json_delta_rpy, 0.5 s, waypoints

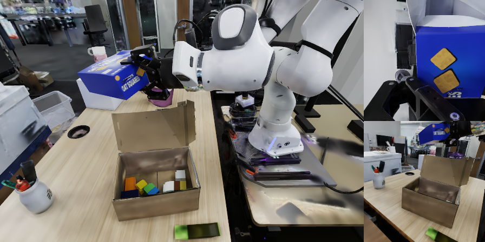R 509 124 338, 91 -36 -20, -21 -1 -98, 71. Camera 370 591 537, 0 -80 -60, -100 0 0

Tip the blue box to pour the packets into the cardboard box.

{"arm": {"position": {"x": -65.1, "y": 152.0, "z": -22.3}, "rotation": {"roll": -0.2, "pitch": -1.5, "yaw": 16.8}}}
